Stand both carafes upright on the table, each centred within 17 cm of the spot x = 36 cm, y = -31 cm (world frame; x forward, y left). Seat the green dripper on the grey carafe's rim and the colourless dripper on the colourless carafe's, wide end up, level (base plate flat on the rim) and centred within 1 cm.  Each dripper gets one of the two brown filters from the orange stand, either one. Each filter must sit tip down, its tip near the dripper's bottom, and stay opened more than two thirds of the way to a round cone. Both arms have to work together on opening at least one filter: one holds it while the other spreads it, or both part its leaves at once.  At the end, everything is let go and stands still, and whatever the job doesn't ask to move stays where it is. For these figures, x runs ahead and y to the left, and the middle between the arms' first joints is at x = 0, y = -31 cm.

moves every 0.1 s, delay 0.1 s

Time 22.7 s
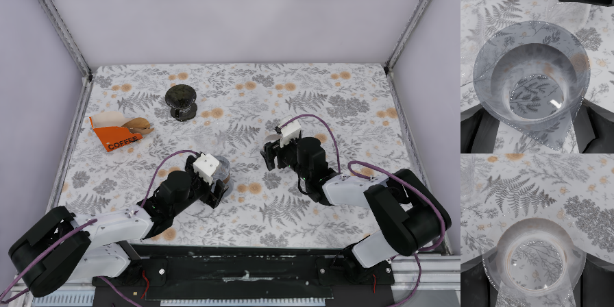C560 R529714382449532580584499554069 L490715354561534571575502434074

R499503496 L499517491498503501490
R499503496 L499515491498503501490
R499503495 L499514491497503501490
R499503495 L498513490497503501490
R499503495 L498514490497503502490
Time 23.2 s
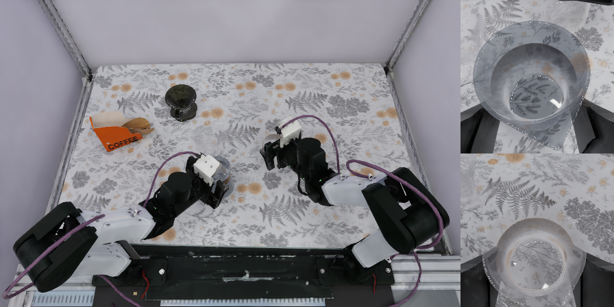C560 R529714382449531580584499554069 L491716355561533572575502434074

R499503496498501500519 L497515489497503502514
R500503496498500500519 L498513491497503502514
R500503496498500500517 L499509493497502501514
R499495501 L499508496497502502500
R497489505503500503500 L497510496497501503500
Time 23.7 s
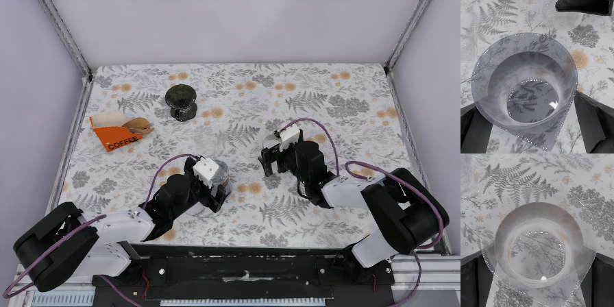C560 R529718380450536579584499554086 L491717353563533570574502432086

R497488506504500503500 L497510496497500503500
R497488506504500503500 L496509497497500503500
R497488506504500503500 L497507498498500502500
R497488506504500502500 L498505499
R498489505504500502500 L498504499
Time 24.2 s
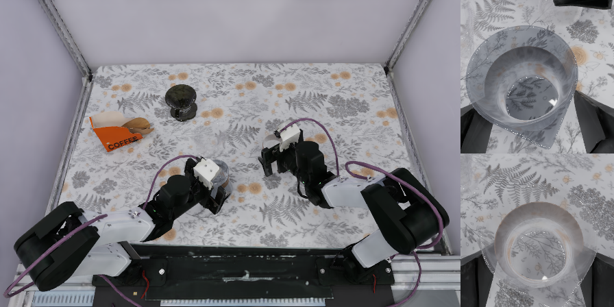C560 R529718380450535579584500554086 L491719352564534569573502432086

R498491504503500502500 L498504499
R498492504 L499502499
R499494503
R499496502
L500498501
